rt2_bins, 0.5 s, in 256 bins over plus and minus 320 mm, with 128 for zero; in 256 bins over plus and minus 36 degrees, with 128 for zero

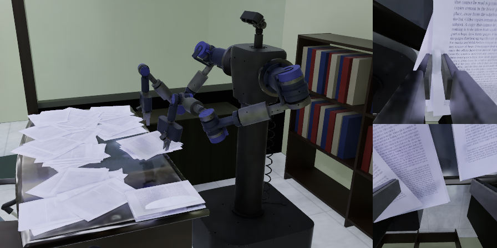R 418 -474 99, 1 0 -100, -3 -100 0, 90. L 378 -193 28, 11 -22 -97, 46 -85 24, 11. Camera 934 1678 881, -32 -88 -34, -94 34 0

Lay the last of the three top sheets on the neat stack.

0 128 128 128 128 128 128 1 128 129 140 128 128 129 255
